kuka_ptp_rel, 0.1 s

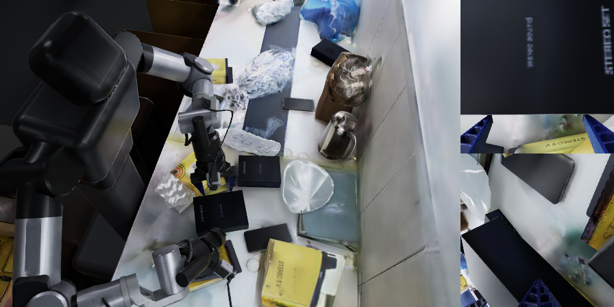R joints -27 -64 32 -104 -96 45 -30, 390 -139 161, 33 64 -69, -54 -47 -69, 0. L joints -49 37 -46 -119 49 84 86, 345 -6 173, 24 -40 -88, -93 -35 -10, 88. Camera 491 -474 1159, -11 54 -84, 98 21 0

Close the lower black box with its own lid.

R: PTP_REL {A1 2.69, A2 -0.39, A3 -2.76, A4 1.09, A5 -3.13, A6 1.48, A7 -4.48}
L: PTP_REL {A1 -1.06, A2 -2.38, A3 -1.32, A4 0.53, A5 -1.44, A6 1.14, A7 -1.70}
L: GRIP(89.5)
